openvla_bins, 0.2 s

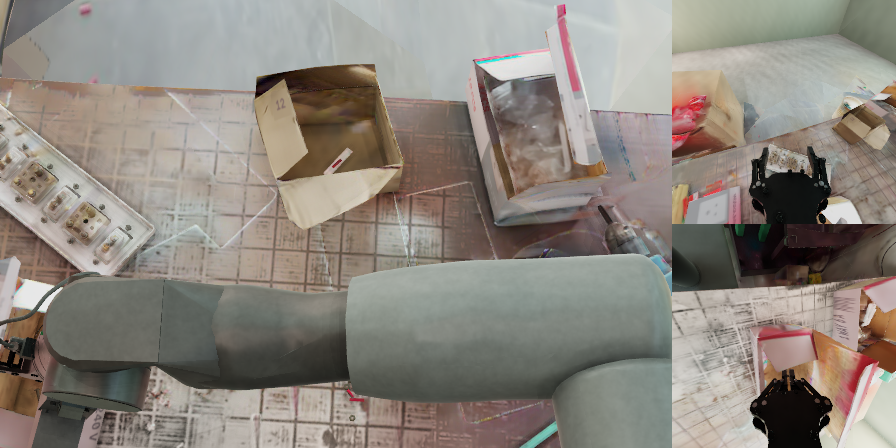R -262 133 895, -41 21 89, -89 -29 -34, 4. L -326 -105 809, 30 -56 77, 94 32 -13, 70. Camera 949, 0 -31 -95

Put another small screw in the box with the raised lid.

126 128 131 128 128 128 0 128 128 128 128 128 128 255
